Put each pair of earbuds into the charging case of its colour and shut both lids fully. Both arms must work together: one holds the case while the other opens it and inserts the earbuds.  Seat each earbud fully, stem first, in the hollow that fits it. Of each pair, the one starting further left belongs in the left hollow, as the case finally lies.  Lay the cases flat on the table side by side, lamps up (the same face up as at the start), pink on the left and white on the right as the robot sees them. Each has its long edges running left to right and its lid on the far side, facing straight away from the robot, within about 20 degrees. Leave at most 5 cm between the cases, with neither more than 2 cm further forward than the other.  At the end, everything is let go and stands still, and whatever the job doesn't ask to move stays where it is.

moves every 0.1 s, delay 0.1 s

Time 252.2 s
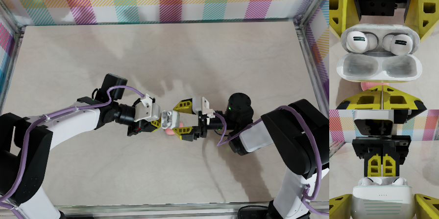C565 R506675324401510505505498600060 L499683325586551494495496400000

L503480501
L502479500
L504476500503501500500
L505473501504501499500
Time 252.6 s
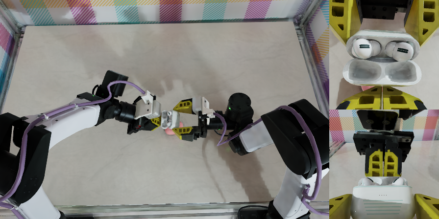C565 R506675324401510505505498600060 L499681325585553492495492400000

L505474501505501499500
L504477501504501498500
L504480500504501498500
L504480501505502498500
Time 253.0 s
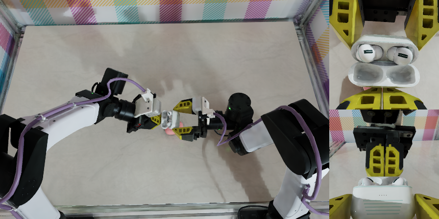C565 R506675324401510505505499600060 L499680325584554492496492400000

L504480501505502497500
L505480501505502497500
L505481501505502497500
L505483501505502496500
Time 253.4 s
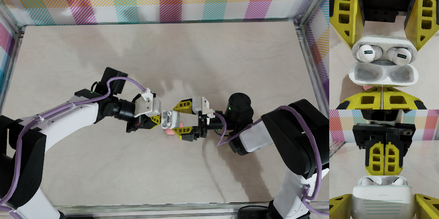C565 R507675324401510505505499600060 L498679325583555493497492400000

L506487501504502496500
L505493499502502497500
L503501498
L501504499
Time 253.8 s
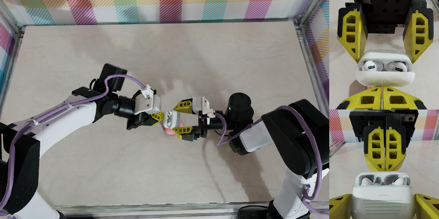C565 R507675324401510505505499600060 L500674326585553494495496400000

L500505500
L499505500
L499506499
L499506499
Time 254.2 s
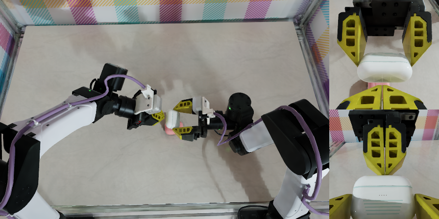C565 R507675324401510505505499600060 L500673326585552494495497400000

L499506499
L498506499
L499506499
L499506499
L499506499
L499506499
L499505499
L499504499
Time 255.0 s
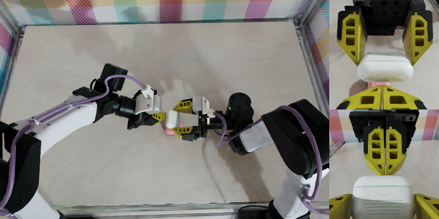C565 R507675324401510505505499600060 L500674326585552494495497400000

L499503499
L499502499
L499502499
hold
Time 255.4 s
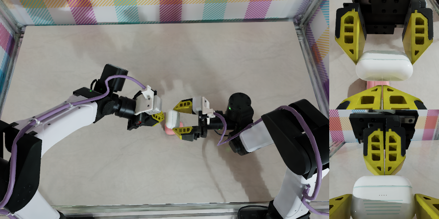C565 R507675324401510505505499600060 L500674326585552494495496400000

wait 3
L489492502
L478485502
R503502500496507498490 L469478502
R506504501491513497490 L464469502
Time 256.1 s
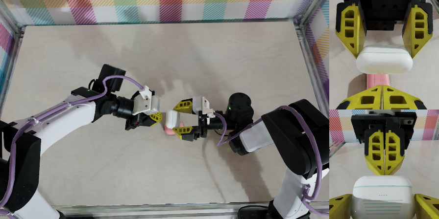C565 R507675324401510505505499600060 L497675326585553494495495400000

R509505502487519495490 L476467500502502498500
R510505505485522495490 L489469496503503497500
R511507508484523494490 L498475493503503497500
R513510509483524493490 L500479494502503498500
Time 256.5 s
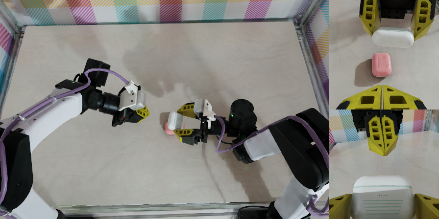C565 R508676322402515516517506598060 L489673328584554494497494400000

R514512509482525493490 L500479496503502498500
R515513509482526492490 L500478497503502498500
R516514508483526492490 L501480499503501498500
R518515508483527491490 L501486499
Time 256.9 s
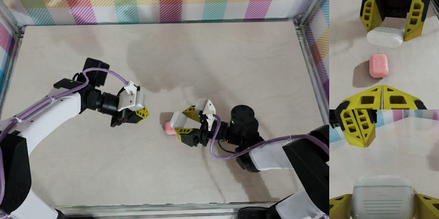C565 R511677323410526534540519590060 L489670327585553493495496400000

R519516508483527491490 L500495499
R520517508484527490490
R522518508485528489490 L500502500
R523519507486528489490 L500502501
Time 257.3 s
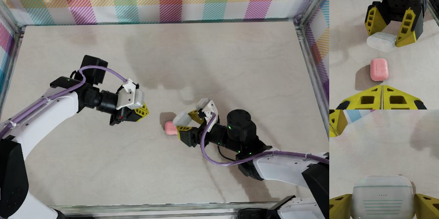C565 R514679324422539549560526576060 L489667326585552494494497400000

R524517507488529488490 L500502501
R525514508490529488490 L500502501
R525510510493530488490 L500502501
R524505513496530488490 L500502501
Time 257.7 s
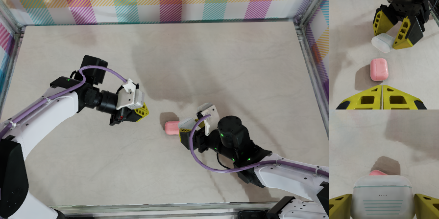C565 R517684323437553557576526560060 L489667326585552494494497400000

R524501515499530488490 L500502501
R525500514501530488490
R526500514504530487490
R526501513506530487490
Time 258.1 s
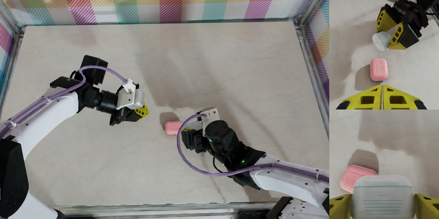C565 R522688323461563567591516537060 L489667326585552494494497400000

R526506513508530486490
R526511512510529486490
R522513511509522490490
R516509511508516495490
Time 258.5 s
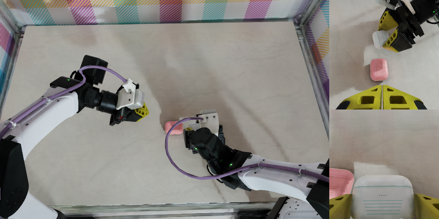C565 R527693324486565575598501518060 L489667326585552494494497400000

R510503512508511500490
R505501511508508502490
R504503509507507502490
R504503507506506501490
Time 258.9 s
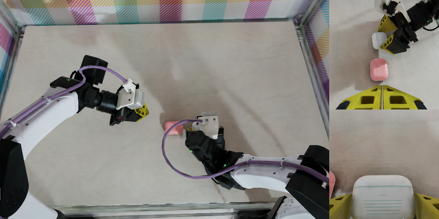C565 R529697326494563577599497511060 L489667326585552494494497400000

R505504506505506501490
R504505505505505501490
R505506504505505501490
R505504504505504501490
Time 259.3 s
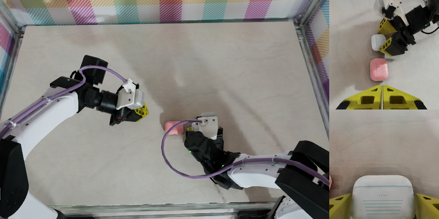C565 R529699326494562578600498509060 L489667326585552494494497400000

R505501504504504500490
R505501503503504500490
R505501503503504499490
R506501503503504499490
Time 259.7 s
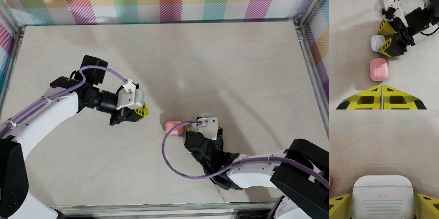C565 R529699327494561579600498509060 L489667326585552494494497400000

R505501503503504499490
R505500502502503499490
R504500501
R503501500
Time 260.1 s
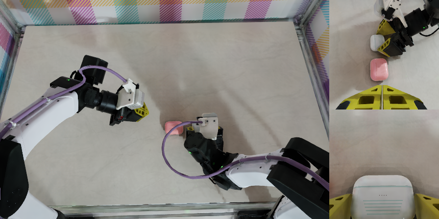C565 R530699327496560580600498507060 L489667326585552494494497400000

R502501500
hold
hold
hold
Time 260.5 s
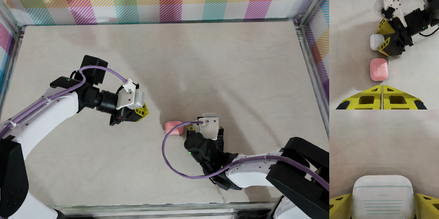C565 R530699327497559581600498506060 L489667326585552493494497400000

hold
R501500499500500500514 L500501500500500500540
R500499499500500500510 L500500500500500500540
R500493495500500500509 L500500500500500500540
R500487491 L500500500500500500521
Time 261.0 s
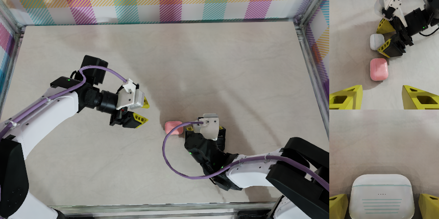C565 R530699327497559580600497506070 L489667326585552493494496400039

R500482487 L500500500500500500513
R502479485
R504480484
R506483482498501497500
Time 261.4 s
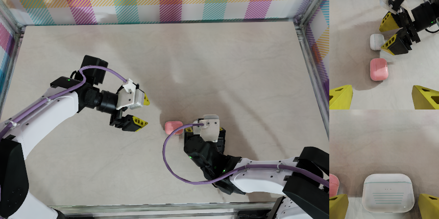C565 R529694324495557582600500507070 L489667326585552493494496400059

R507481480497502497500
R507480480497502497500
R506480484498502497500
R504480488499502497500
